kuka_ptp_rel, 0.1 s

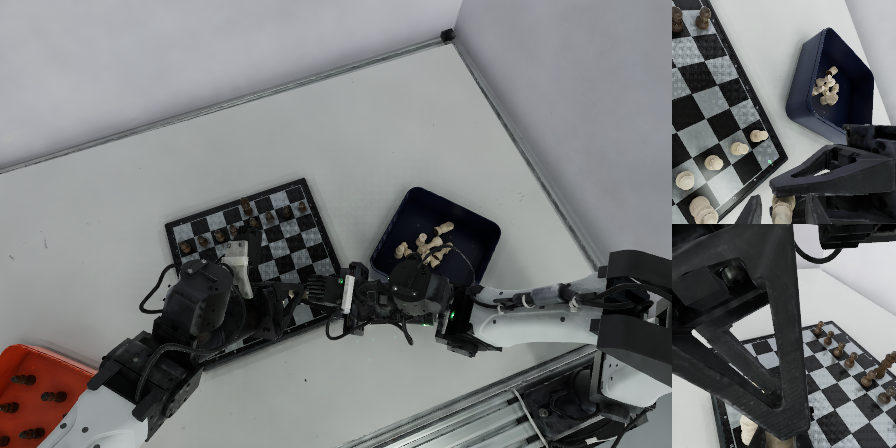R joints 48 106 39 52 -12 -11, 286 -23 125, 47 85 -26, 88 -45 13, 14. L joints -48 104 70 -8 17 -37, 295 -1 147, 25 -72 -64, -44 -68 59, 25. Camera 127 -12 771, 36 -14 -92, -36 -93 0

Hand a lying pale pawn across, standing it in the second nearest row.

R: GRIP(0.0)
L: GRIP(0.0)
